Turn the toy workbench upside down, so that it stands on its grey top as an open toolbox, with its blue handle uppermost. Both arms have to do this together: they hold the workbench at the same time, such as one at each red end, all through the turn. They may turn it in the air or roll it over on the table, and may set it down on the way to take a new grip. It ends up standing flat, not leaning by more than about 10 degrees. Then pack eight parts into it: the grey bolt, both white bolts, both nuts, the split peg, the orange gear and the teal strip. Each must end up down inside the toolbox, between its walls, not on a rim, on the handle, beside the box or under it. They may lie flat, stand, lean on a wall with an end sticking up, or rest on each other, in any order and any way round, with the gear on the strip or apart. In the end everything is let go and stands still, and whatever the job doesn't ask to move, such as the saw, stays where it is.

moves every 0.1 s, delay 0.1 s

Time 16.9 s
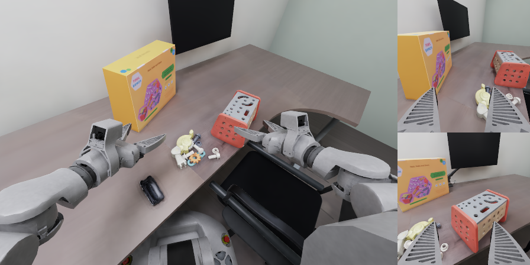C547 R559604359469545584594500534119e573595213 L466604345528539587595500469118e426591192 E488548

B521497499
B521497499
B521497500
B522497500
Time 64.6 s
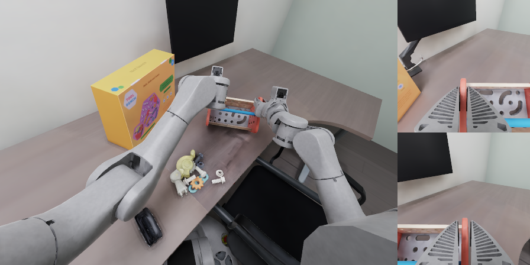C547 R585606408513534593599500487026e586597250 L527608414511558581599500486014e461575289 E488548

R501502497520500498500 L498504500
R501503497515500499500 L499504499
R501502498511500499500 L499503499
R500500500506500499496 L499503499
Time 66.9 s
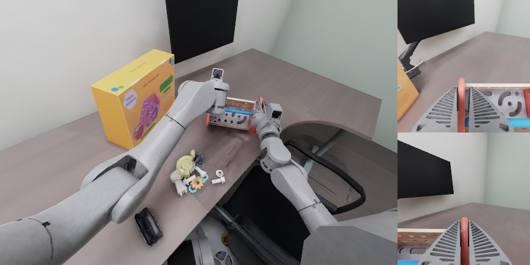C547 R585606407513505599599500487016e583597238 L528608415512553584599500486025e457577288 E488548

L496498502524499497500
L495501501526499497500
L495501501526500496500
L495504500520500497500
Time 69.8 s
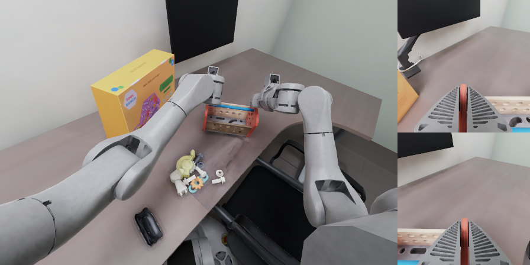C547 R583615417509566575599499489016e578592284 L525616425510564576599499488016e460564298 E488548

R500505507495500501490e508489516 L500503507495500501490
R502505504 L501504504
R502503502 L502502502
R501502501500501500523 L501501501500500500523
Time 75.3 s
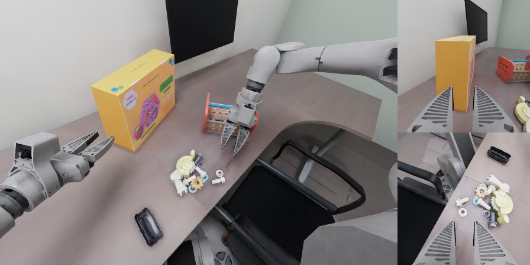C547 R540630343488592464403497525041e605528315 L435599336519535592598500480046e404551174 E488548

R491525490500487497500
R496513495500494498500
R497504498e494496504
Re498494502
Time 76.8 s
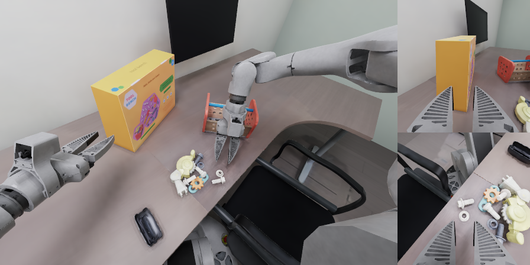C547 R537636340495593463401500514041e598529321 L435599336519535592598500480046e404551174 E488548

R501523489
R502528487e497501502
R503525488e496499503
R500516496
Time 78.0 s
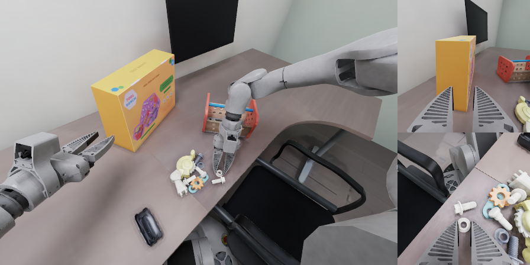C547 R537650335494593463401500515024e596531322 L435599336519535592598500480046e404551174 E488548

R502501500500500500490
R501501500500500500490
R501500500500500500495
R501500500500500500495
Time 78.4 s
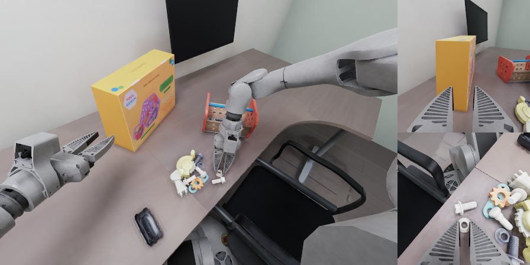C547 R537650335494593463401500515021e596531321 L435599336519535592598500480046e404551174 E488548

R501500500500500500495
R501500500500500500505
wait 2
R501493501
R501485502
R499474502
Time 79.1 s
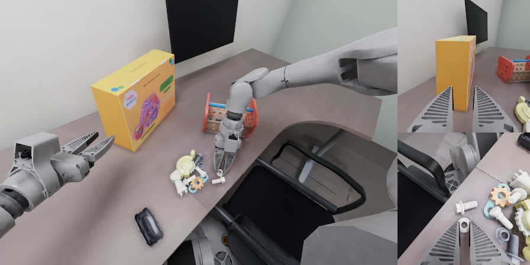C547 R538648335495593463401500515021e597529321 L435599336519535592598500480046e404551174 E488548

R499468502
R500461512505499499500
R502455521510499499500e511460493
R505462541522500498500e518457485
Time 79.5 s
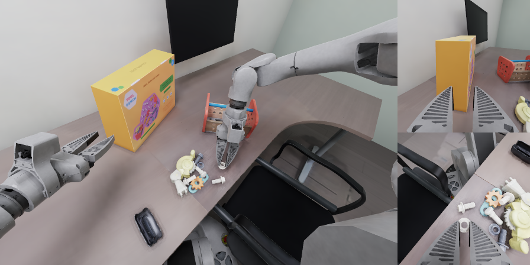C547 R539634338496595468401501514021e601520318 L435599336519535592598500480046e404551174 E488548

R505469560532499497500
R505471562535500497500
R506473559534500497500
R505474558532500497500
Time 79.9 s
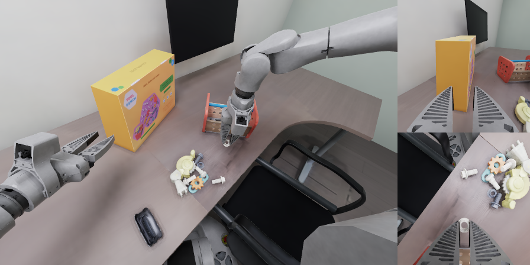C547 R543625360502600509401501512021e608510312 L435599336519535592598500480046e404551174 E488548

R505476557530499497500
R505487554517499499500
R505497551503500501500
R504511548
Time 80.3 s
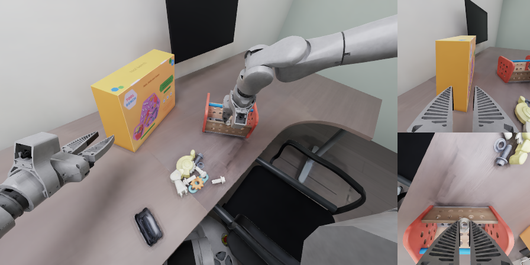C547 R546618387504591541401500511021e610510310 L435599336519535592598500480046e404551174 E488548

R501523538
R499532524
R498534516
R499534510498501500500
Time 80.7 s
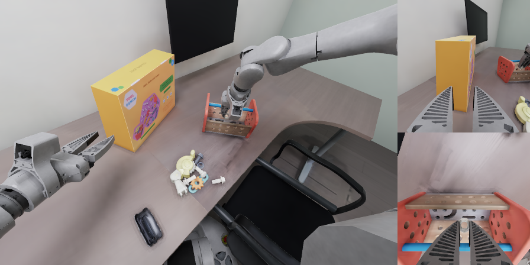C547 R547627399505591540401500511021e604512316 L435599336519535592598500480046e404551174 E488548

R500532507
R499527503498502500500
R499522503
R497512502499501501514
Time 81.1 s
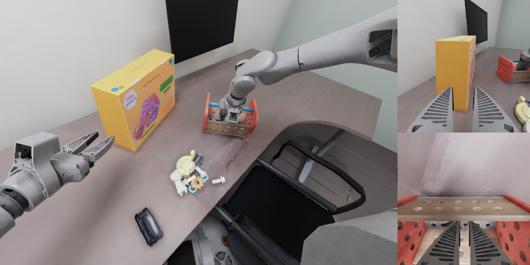C547 R548638402506592538401501513021e600517320 L435599336519535592598500480046e404551174 E488548

R497504500500501501514
R496500499500500500509
R496500499
R496500499e501505500
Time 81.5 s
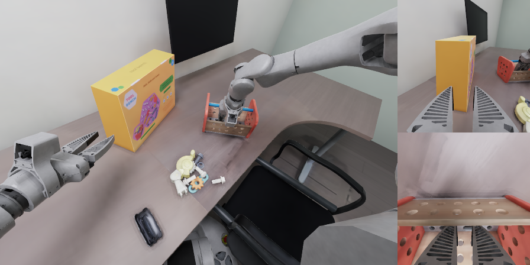C547 R548640403506592538401501514033e599519321 L435599336519535592598500480046e404551174 E488548

R497500499e501505499
R502502498
hold
hold
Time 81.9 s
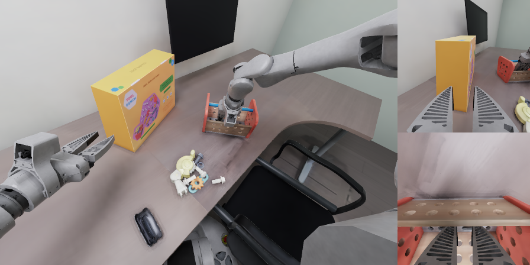C547 R547640402506592538401501514033e599520321 L435599336519535592598500480046e404551174 E488548

hold
hold
hold
hold
hold
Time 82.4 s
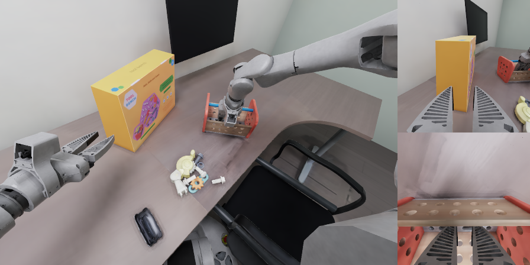C547 R548640402506592538401501514033e599520321 L435599336519535592598500480046e404551174 E488548

hold
R498492498
R498484496501499500500
R497470494
R498462491502498501500
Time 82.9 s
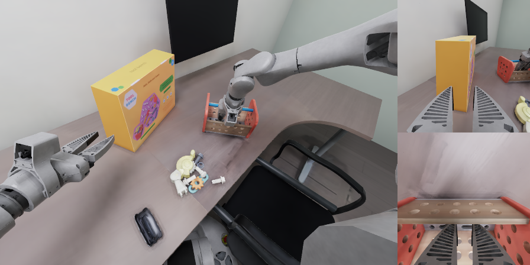C547 R547634400506592539401501512033e601517318 L435599336519535592598500480046e404551174 E488548

R499459480
R501459471
R497470458502498500500
R493482446502496499500
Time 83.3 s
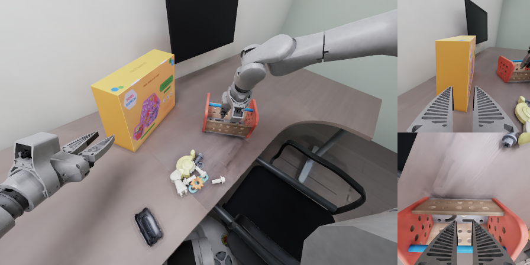C547 R546620388505591540400501509033e609512312 L435599336519535592598500480046e404551174 E488548

R490495446499484497500
R489504452496474496500e515503482
R490508458494469495500e509502488
R491511462493468494500
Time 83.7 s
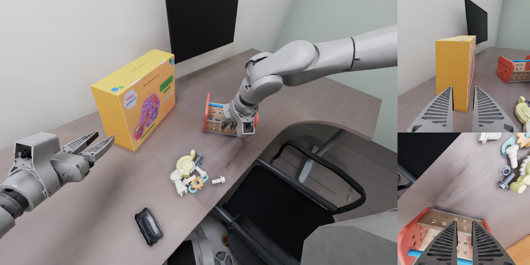C547 R542621367498593537403507476033e615511305 L435599336519535592598500480046e404551174 E488548

R492511465493468493500
R493511465493468493500
R494512465493468493500
R494512465493468493500
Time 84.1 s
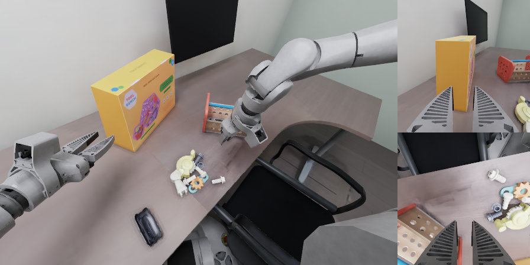C547 R538626353492596525425511434033e613509307 L435599336519535592598500480046e404551174 E488548

R493512465493467493505e487499514
R493513463493467493505e485501516
R494515460492468492500
R493513461492468492500
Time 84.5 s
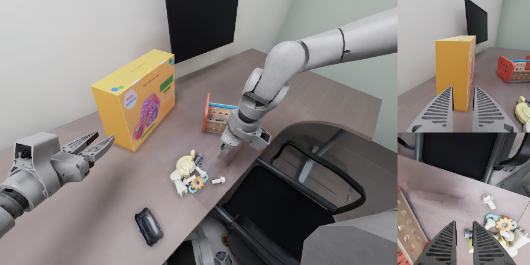C547 R535630340492599513465509407036e607507313 L435599336519535592598500480046e404551174 E488548

R493513461493467493500
R494513461493467493500e475499519
R495510468494475494500
R497508476495483495500
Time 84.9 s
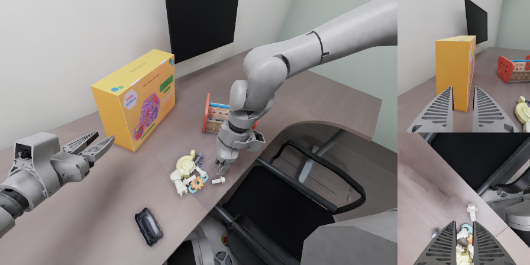C547 R532635327498600502508502400036e599506319 L435599336519535592598500480046e404551174 E488548

R499504488497491498500
R500501495
R500500497
R500500498
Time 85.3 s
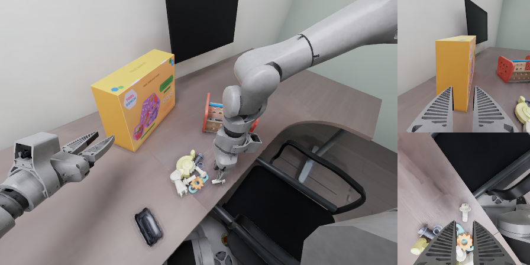C547 R532635324500600500516500401036e595506321 L435599336519535592598500480046e404551174 E488548

R501500498
R501501498
hold
hold
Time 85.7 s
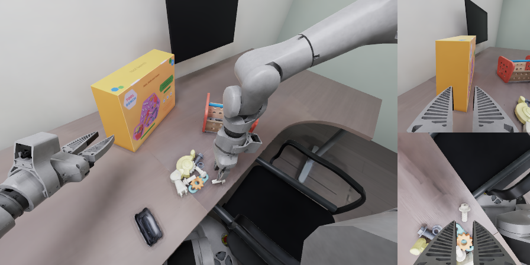C547 R532636324500600500516500401036e595506322 L435599336519535592598500480046e404551174 E488548

hold
R500507499500495500500
R501514499500489500500
R501523497500492500500
R500528497
R500526499
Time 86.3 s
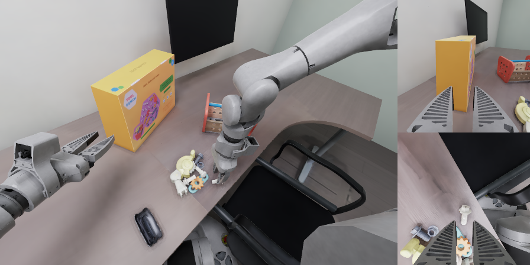C547 R532643324500600500525500403036e594509323 L435599336519535592598500480046e404551174 E488548

R500521499
R500516501
R500514501
R500508502500499500495
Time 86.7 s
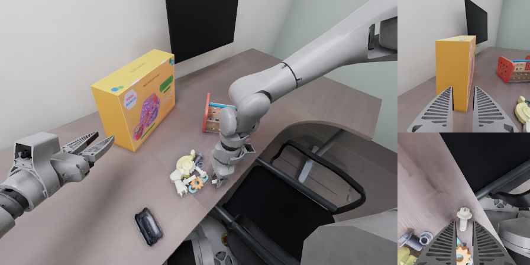C547 R532650323500600500525500403036e593513324 L435599336519535592598500480046e404551174 E488548

R500503501500499500495
R499501501500500500490
R499501502501500500490
R499500502501500500490
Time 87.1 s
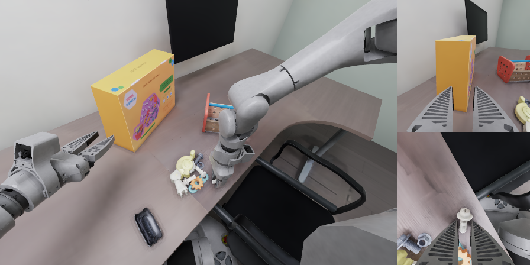C547 R532651323500600500526500403022e592514324 L435599336519535592598500480046e404551174 E488548

R500500501500500500490
R500500500500500500491
R499500501500500500494
R499500502501500500494
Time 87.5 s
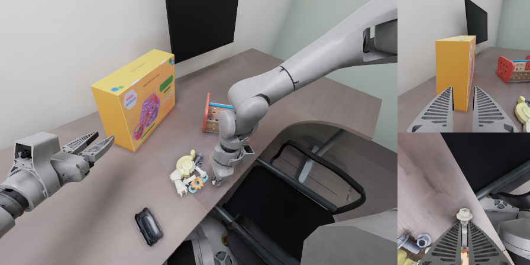C547 R532651323500600500526500403012e592514324 L435599336519535592598500480046e404551174 E488548

R500500501500500500495
R501500499500500500495
R500500500500500500505
hold
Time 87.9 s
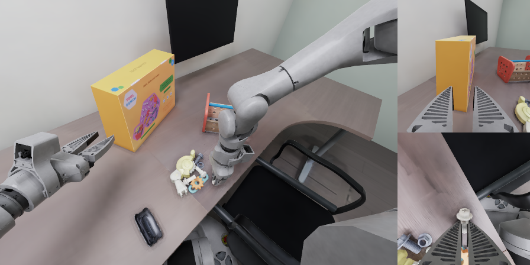C547 R532651324500600500526500403012e592514324 L435599336519535592598500480046e404551174 E488548

hold
hold
R500492500
R500484500
R500475500
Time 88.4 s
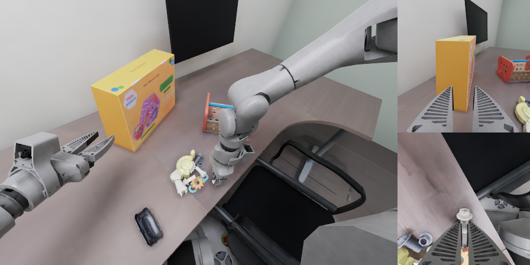C547 R532649323500600500526500403012e593512324 L435599336519535592598500480046e404551174 E488548

R499469501
R502461507501505500500
R505456513502511501500
R510467525503522502500
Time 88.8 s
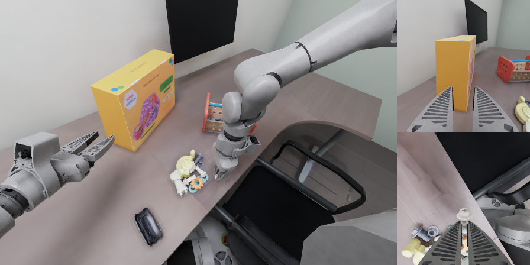C547 R533634325500600500519500402012e597506320 L435599336519535592598500480046e404551174 E488548

R515481533503530503500
R518488538504534503500
R518488537504535503500
R518488537504534503500
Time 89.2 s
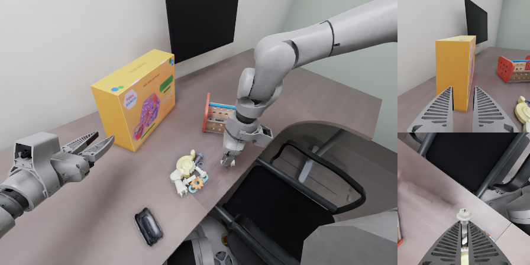C547 R539628337497600505473504404012e605505314 L435599336519535592598500480046e404551174 E488548

R520489536504534503500
R518489537504534504500
R518489537504534504500
R519489537504534503500
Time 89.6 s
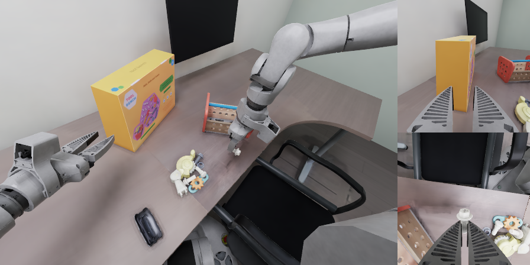C547 R547624350496599510430505428012e611506308 L435599336519535592598500480046e404551174 E488548

R519488537504534503500
R519488537504534503500
R519488537504535503500
R519489537503535503500
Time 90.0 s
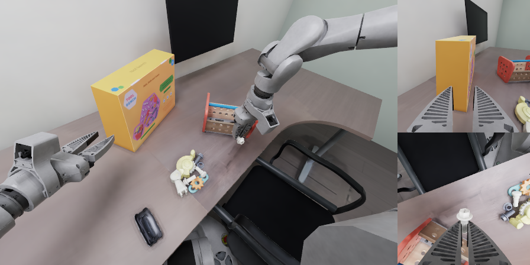C547 R553621362498599515407504464012e614507305 L435599336519535592598500480046e404551174 E488548

R520489536503534503500
R518492543503527502500e497506505
R516495549503520501500e489506514
R513506547503508500500
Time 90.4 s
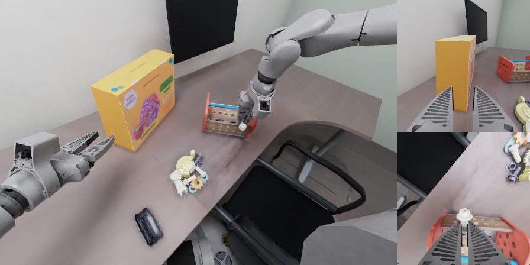C547 R560616379501598520400500506012e613508306 L435599336519535592598500480046e404551174 E488548

R509511546504499499500
R506521536506492499500
R505529528508488499500
R502532516505495499500
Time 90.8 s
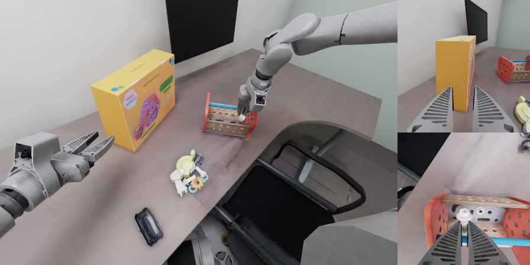C547 R563623399500595530400500500012e608511313 L435599336519535592598500480046e404551174 E488548

R501532509502503500500
R498531508501507500500
R497531508501508500500
R497527505500507500500
